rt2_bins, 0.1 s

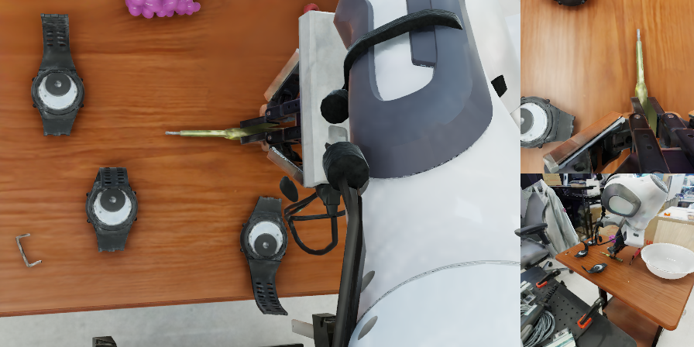R 570 4 17, -1 50 -87, 100 1 -1, 12. Camera 445 198 719, 11 -27 -96, -3 -96 27

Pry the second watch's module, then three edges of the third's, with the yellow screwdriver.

0 127 129 134 124 127 128 254
